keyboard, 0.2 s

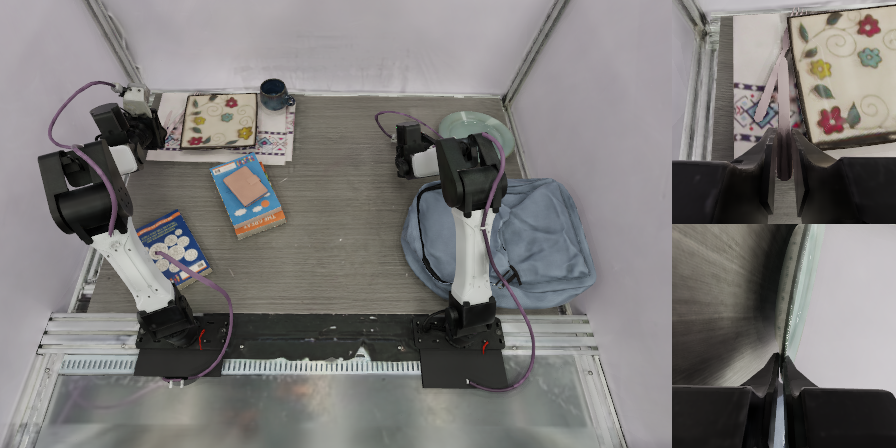R 348 826 676, 72 36 59, 22 -93 30, 5. L -457 774 697, 5 40 92, 100 0 -6, 12. Camera 863, 2 88 47, 100 -2 0

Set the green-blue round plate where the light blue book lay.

R> x5 L> x12
